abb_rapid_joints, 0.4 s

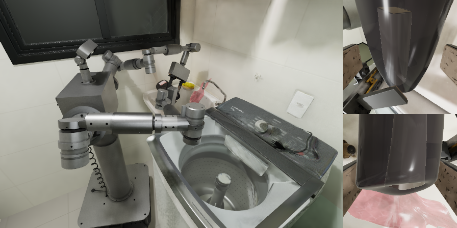R joints -5 76 16 -104 9 37 0, 417 191 109, 43 86 -27, 23 19 95, 68. L joints -41 116 -44 88 -83 121 -87, 410 248 138, -40 -44 -80, 75 33 -56, 78. Camera 248 -797 645, 11 82 -56, 99 -14 0
T_ROB_R: MoveAbsJ [-4.9,75.9,15.9,-104.2,9.4,37.5,0.1], vmax, fine, tool0;
T_ROB_R: g_MoveTo 68.3;
T_ROB_L: MoveAbsJ [-40.6,116.3,-43.9,88.2,-82.6,120.8,-87.3], vmax, fine, tool0;
T_ROB_L: g_MoveTo 78.0;

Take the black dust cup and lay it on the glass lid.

T_ROB_R: MoveAbsJ [-4.9,75.9,16.2,-104.2,9.3,37.5,0.2], vmax, fine, tool0;
T_ROB_R: g_MoveTo 27.4;
T_ROB_L: MoveAbsJ [-40.9,108.6,-41.6,80.6,-78.8,123.9,-89.9], vmax, fine, tool0;
